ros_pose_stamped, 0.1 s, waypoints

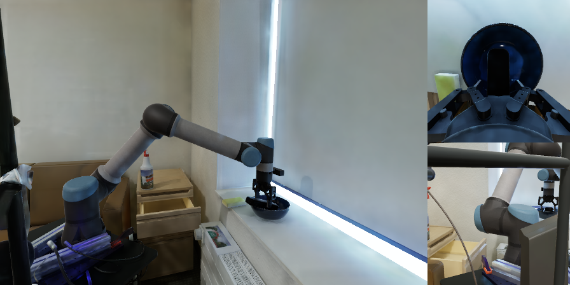R 482 -595 120, -1 0 -100, -61 -79 0, 78. Camera -476 -811 530, 89 44 -14, 45 -89 1
pose: {position: {x: 0.4816, y: -0.5950, z: 0.1198}, orientation: {x: 0.947, y: -0.321, z: -0.002, w: 0.002}}
gripper: {position: 0.0782}

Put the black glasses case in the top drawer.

pose: {position: {x: 0.4834, y: -0.5941, z: 0.1118}, orientation: {x: 0.947, y: -0.322, z: -0.002, w: 0.000}}
gripper: {position: 0.0383}
